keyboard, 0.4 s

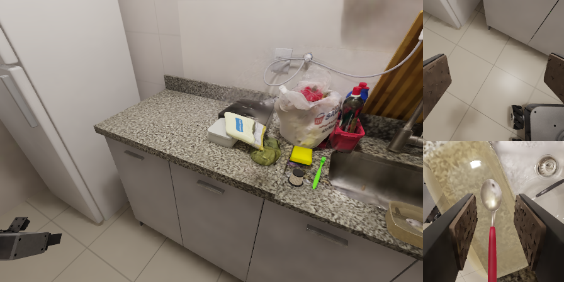R 579 404 311, -15 97 19, 80 1 60, 30. L -460 520 286, -4 83 56, 100 3 3, 78. Base. Camera 716, 0 58 82, 100 1 0

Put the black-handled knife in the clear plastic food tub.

R> d11 f13 w14 e6 j1
